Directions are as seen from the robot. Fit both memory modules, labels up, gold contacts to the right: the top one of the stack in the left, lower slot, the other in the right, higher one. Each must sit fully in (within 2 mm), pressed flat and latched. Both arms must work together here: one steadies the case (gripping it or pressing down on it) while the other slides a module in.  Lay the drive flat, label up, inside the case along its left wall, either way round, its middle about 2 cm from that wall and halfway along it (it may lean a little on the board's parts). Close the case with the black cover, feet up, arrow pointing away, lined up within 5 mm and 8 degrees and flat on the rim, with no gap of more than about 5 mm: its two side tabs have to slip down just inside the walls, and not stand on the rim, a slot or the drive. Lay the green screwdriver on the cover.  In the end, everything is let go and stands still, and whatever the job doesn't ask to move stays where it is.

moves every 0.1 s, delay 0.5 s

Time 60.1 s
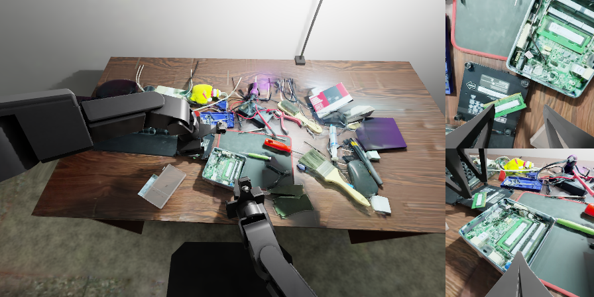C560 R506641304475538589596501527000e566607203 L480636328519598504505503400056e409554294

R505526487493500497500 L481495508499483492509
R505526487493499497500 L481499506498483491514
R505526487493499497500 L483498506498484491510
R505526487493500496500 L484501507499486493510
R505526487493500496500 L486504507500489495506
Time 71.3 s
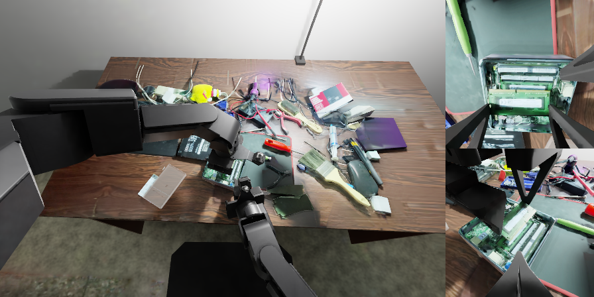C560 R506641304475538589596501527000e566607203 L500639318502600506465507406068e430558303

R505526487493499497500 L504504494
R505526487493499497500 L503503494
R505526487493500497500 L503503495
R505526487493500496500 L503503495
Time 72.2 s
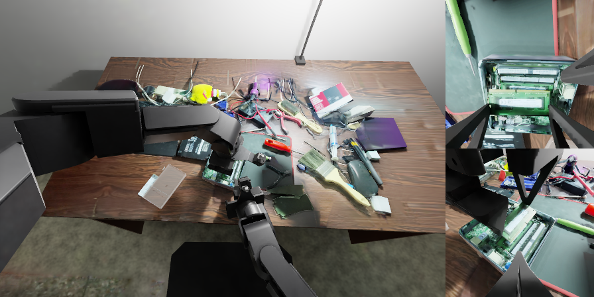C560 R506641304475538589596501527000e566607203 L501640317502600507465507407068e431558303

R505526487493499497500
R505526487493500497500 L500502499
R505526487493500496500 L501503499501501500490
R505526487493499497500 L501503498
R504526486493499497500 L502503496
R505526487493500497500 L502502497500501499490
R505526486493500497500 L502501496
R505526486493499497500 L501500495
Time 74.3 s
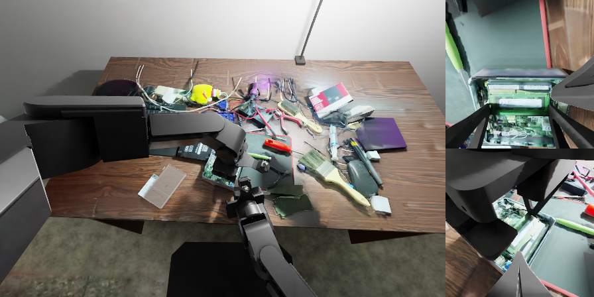C560 R506641304475538589596501527000e566607203 L504642314502600507462508408068e433560302

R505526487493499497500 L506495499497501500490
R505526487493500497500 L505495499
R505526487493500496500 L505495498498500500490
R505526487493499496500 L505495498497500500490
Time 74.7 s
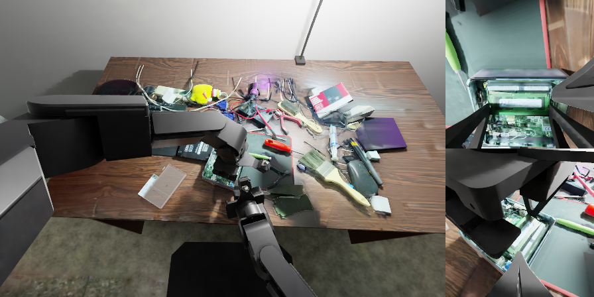C560 R506641304475538589596501527000e566607203 L504643314500600505463504407068e434560303

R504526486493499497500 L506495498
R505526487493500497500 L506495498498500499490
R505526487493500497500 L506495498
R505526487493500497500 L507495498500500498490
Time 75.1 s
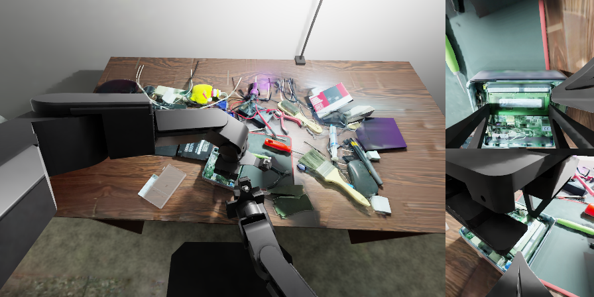C560 R506641304475538589596501527000e566607203 L504642314499600502464501407068e436560303

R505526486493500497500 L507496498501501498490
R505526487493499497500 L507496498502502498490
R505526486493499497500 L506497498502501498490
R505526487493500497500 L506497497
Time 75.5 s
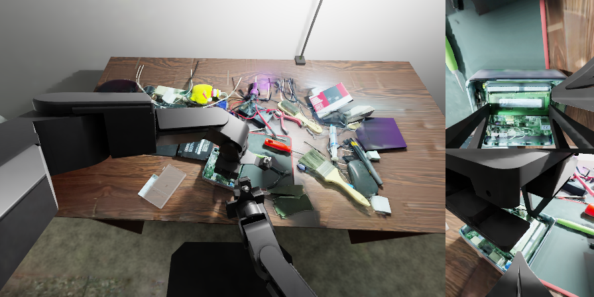C560 R506641304475538589596501527000e566607203 L504642314497600500465499406068e436560303

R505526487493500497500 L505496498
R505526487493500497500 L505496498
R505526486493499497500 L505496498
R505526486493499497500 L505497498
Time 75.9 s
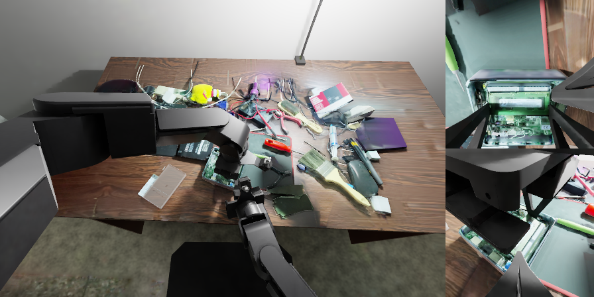C560 R506641304475538589596501527000e566607203 L504642314497600501464500407068e436560304

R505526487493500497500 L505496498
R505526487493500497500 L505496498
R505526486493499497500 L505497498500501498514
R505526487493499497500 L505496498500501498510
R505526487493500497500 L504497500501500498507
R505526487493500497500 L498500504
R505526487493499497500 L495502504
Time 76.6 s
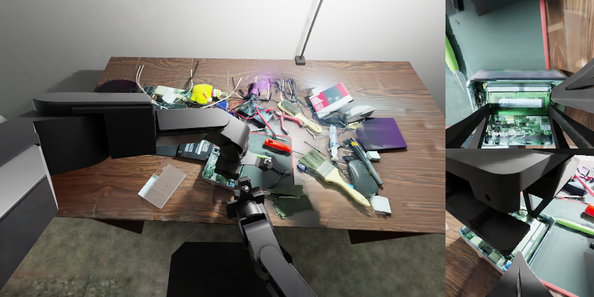C560 R506641304475538589596501527000e566607203 L504642314497600502464501407068e437560304

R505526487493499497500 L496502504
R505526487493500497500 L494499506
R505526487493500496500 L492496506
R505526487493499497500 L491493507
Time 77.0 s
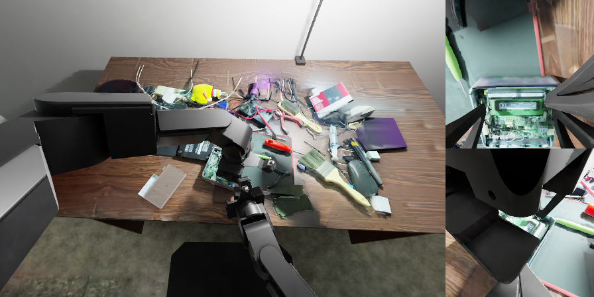C560 R506641304475538589596501527000e566607203 L507641312500600501462501407077e437560304

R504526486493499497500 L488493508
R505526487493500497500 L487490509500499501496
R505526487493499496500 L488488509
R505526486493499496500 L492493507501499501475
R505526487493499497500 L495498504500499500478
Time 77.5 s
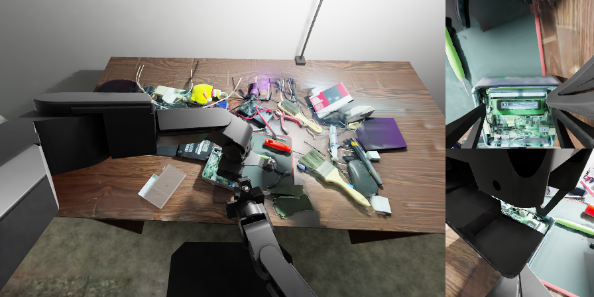C560 R506641304475538589596501527000e566607203 L507640313501600501463502407077e436560304

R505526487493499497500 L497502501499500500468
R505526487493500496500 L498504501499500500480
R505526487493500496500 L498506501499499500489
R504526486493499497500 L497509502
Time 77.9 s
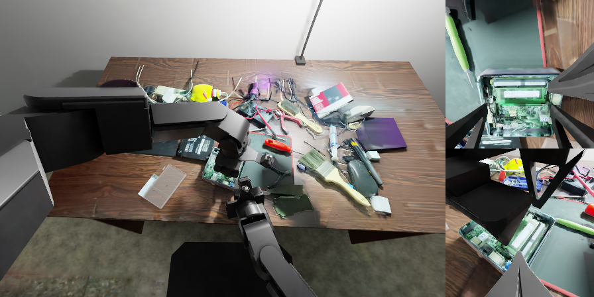C560 R506641304475538589596501527000e566607203 L505638314501600501463501407068e435558304

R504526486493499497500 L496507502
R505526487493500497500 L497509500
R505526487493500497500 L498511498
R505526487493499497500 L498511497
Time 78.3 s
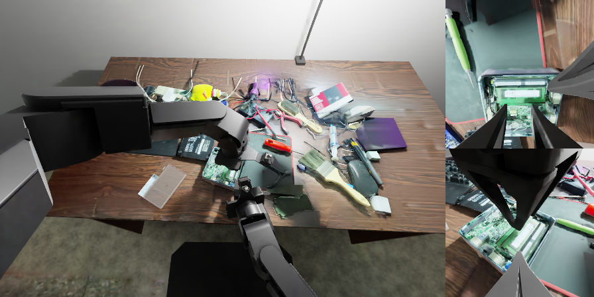C560 R506641304475538589596501527000e566607203 L505637314502600500463501407028e434558304

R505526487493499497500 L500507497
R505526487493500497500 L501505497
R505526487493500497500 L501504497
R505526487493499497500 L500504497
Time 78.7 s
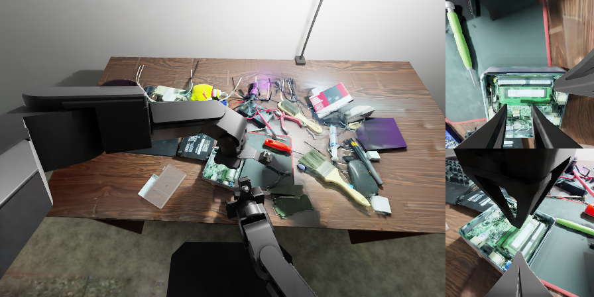C560 R506641304475538589596501527000e566607203 L504639316503600500464501407028e434558304

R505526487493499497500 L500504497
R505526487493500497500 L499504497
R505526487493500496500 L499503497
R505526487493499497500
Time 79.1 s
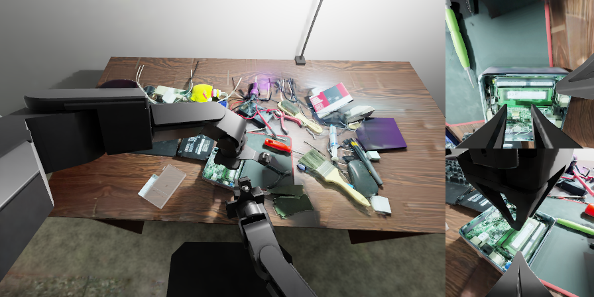C560 R506641304475538589596501527000e566607203 L504640316503600500465501406028e435558304

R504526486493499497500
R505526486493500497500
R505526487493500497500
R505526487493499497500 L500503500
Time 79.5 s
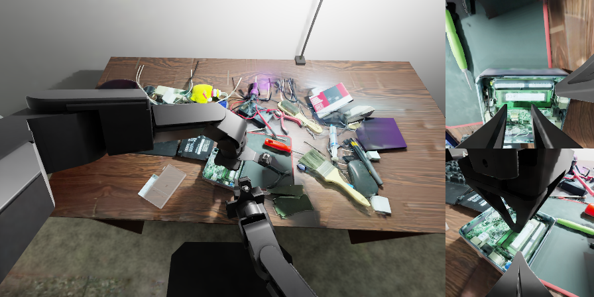C560 R506641304475538589596501527000e566607203 L504641315502600500464500407028e435559304

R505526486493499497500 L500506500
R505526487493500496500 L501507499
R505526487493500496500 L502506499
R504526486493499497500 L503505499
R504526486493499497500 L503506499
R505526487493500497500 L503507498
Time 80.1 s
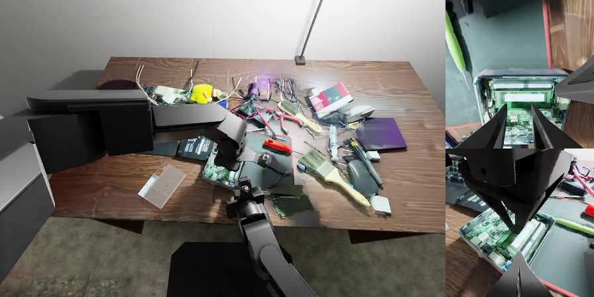C560 R506641304475538589596501527000e566607203 L504642315502600500464501407028e435559304

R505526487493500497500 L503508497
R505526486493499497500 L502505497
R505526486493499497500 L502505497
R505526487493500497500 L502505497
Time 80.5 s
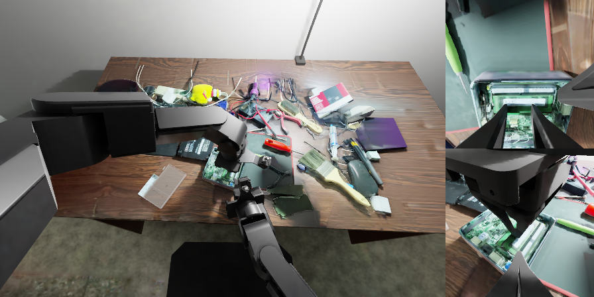C560 R506641304475538589596501527000e566607203 L504643315501600500464500407028e436560303

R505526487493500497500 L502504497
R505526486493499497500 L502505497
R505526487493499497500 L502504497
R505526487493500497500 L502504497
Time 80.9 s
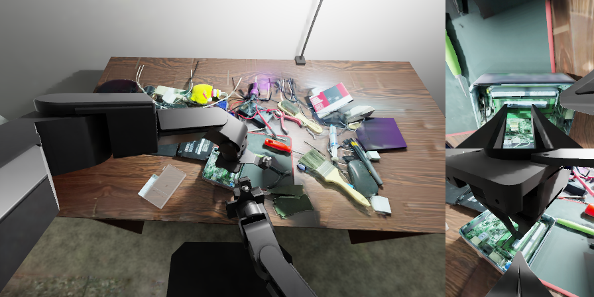C560 R506641304475538589596501527000e566607203 L505644315501600500463501407028e437560303

R505526487493500497500 L501504497
R505526486493499497500 L504501498
R505526487493499497500 L506498499
R505526487493500497500 L508497499500500500506
R505526486493500497500 L509496499500500499506
R504524487493499497500 L510494500499500499511
R504523488493499497500 L511493500499500499508
R504519490493500497500 L508491504501500499509
R503515492494500497500 L502491505500500499506
R502511494495499497500e505500502 L499485506500500499505
R501507495495499497500e505500503 L497480509
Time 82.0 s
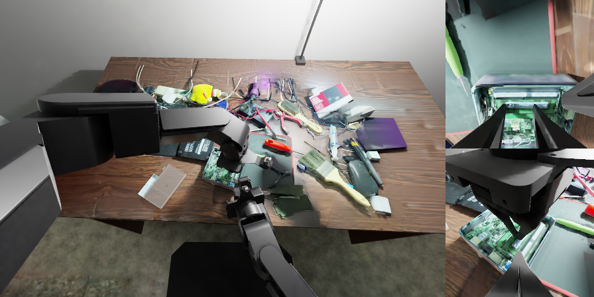C560 R506641304475538589596501527000e566607203 L506644315500600500464500407033e438560304

R502504498496499498500 L483479508502500499508
R502501499 L468483504502501499507
R502500500 L464490503
R503495500 L464492503501500501509
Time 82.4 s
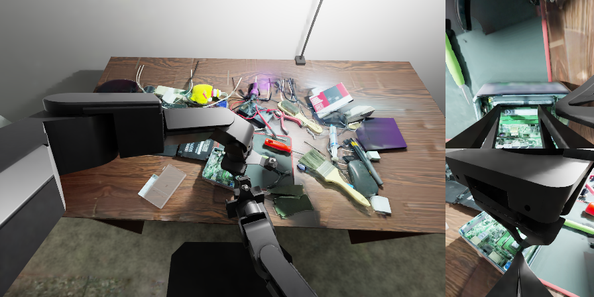C560 R506641304475540588596501527000e566607203 L508643314501600498463499407044e439560304

R502490499 L467492500501502500508
R502486500 L460492499502501500505e462493487
R502487501 L467495502e470495489
R510482499 L471495499500499499509
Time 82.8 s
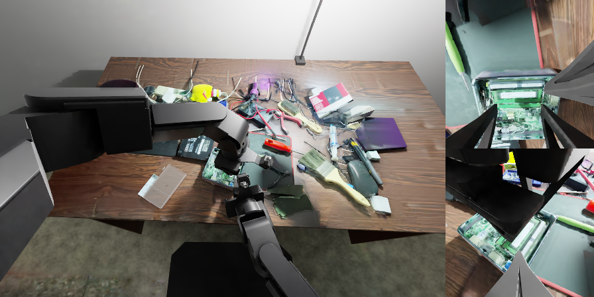C560 R506641304476544586596501527000e566607205 L502639313501600498462499408051e433558304

R518478496 L469497494500502499508
R524473494 L459497493500502500505
R516480496 L467498496
R516483501501499498514 L471497496500500500508
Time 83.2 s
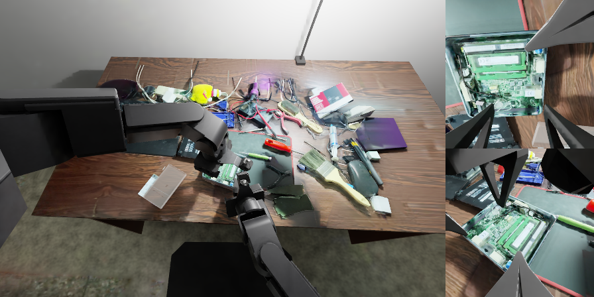C560 R506640304476546585596501527000e567607204 L490638313500600500460500409058e422555301

R518485503498497497506 L468497493500501499508
R525481505499496496500 L457497492500500500505
R519483506502498497500 L466498495
R517484511501497496505 L471498494500500500508
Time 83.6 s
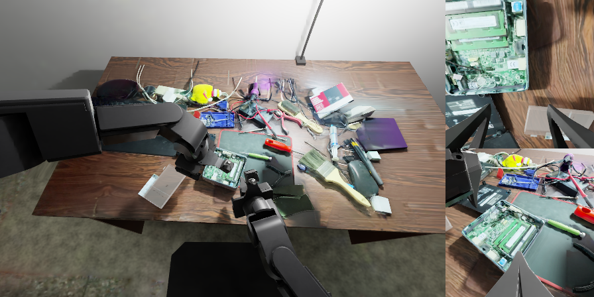C560 R511633302475546585596501528000e572606203 L478637312500600500457500410066e413553297

R518489512496494495505 L470498492500502499508
R526486517498493493500 L458497490500501501505
R521487515501497495500 L466498494e478495481
R514489511499496496505 L471498493499500500509e480496482
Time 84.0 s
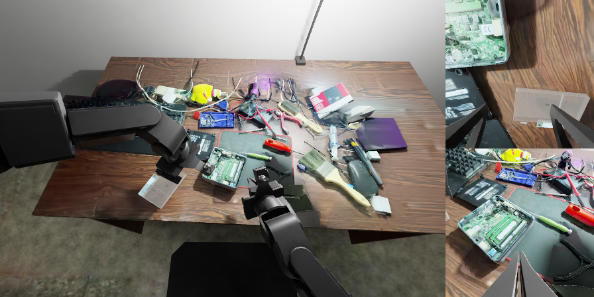C560 R517631301473552581595498533002e579604203 L467637310500600500456500410073e404550292

R513493509496493495505 L470498493500501499509
R521488517498493493500 L458495494501499501505
R518489515500496495500 L468495496
R517490514498494494500 L479502496500499500500
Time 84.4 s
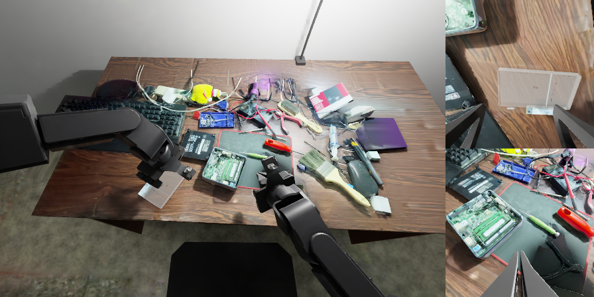C560 R524629304471559575591493540003e588603209 L455637308500600501452500412080e396547287

R520493513493490491500 L483509496
R532489523495489488505 L486512496
R533489525495489489505 L486512498
R531495520493490488505 L490511500
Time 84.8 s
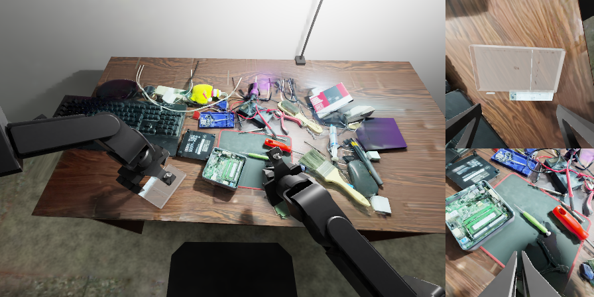C560 R528629307469567568587491549005e595601217 L444638305499600500451500413088e390545281

R532498520492490487500 L493511499
R530497520492489489500 L495506500
R531498520492489488500 L497502500
R532500519491490487506
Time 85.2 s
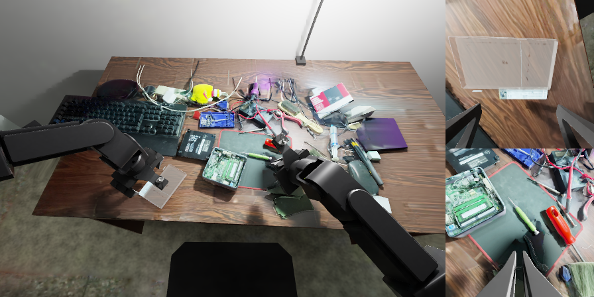C560 R535627311467578554576488563008e604596228 L440641304501600500449500414088e388545279

R530499519491490488506
R530499519491490488505
R532499519491490488500
R529500517492491489500e510468534
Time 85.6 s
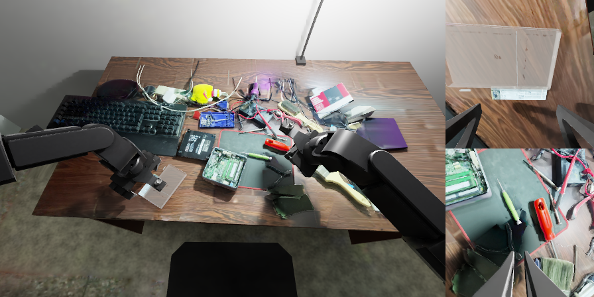C560 R545626317472588537562487577012e613587242 L438644304499600500450499413088e388546279

R526500516493493490500e510468531
R524500511494493491500
R515501507497497495500
R511501505497498496506
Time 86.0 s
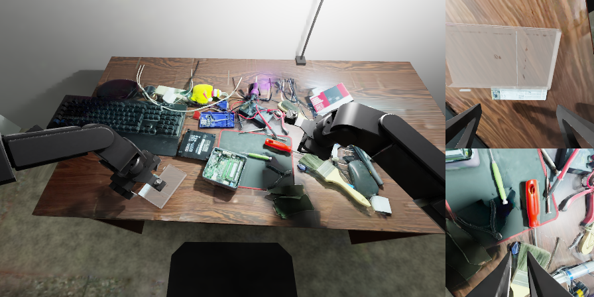C560 R555625322481596519545491589018e617578255 L438644304499600500450499413088e388546279

R510501504497497496506e504479516
R509498508498497497500e505475518
R515496507498496495500
R513499505497498496500
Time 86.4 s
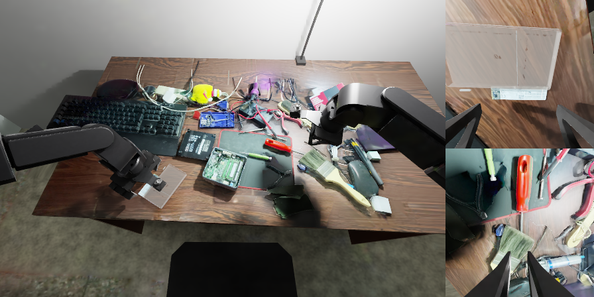C560 R563625327491599509534495594019e619568267 L438644304499600500450499413088e388546279

R510501504497498496500
R507499506498498497500e501481514
R503498505e501483511
R506497503
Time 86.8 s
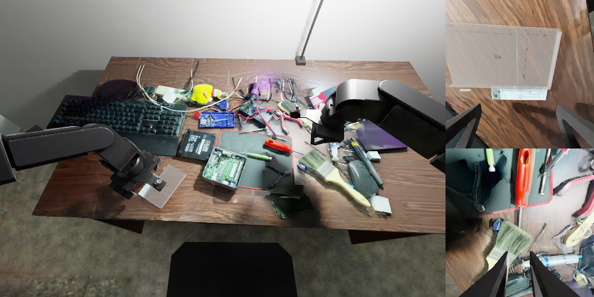C560 R566625329495600504529498596024e620562272 L438644304499600500450499413088e388546279

R506500500
R505501499
R504501499
R504501499
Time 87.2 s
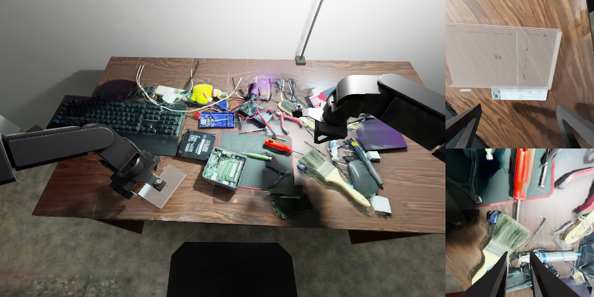C560 R568625330498600499526501597024e620559275 L438644304499600500450499413088e388546279

R503501499
hold
hold
hold
hold
